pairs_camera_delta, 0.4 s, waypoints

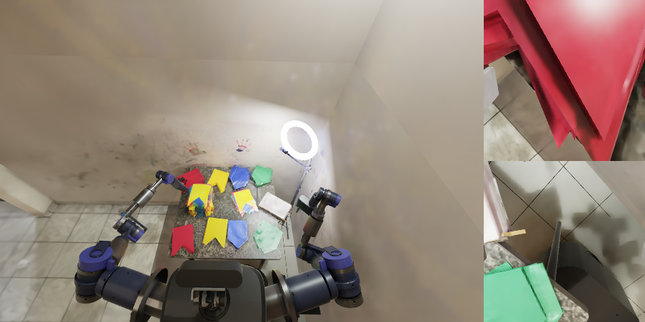R 393 350 1242, -2 61 79, 70 58 -43, 90. L -451 201 1540, 24 36 90, 74 53 -41, 84. Camera 1356, 2 -63 -78

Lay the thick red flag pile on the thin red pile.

R: position x=+0 y=+0 z=+0 | L: position x=+0 y=+0 z=+0 grip=-40
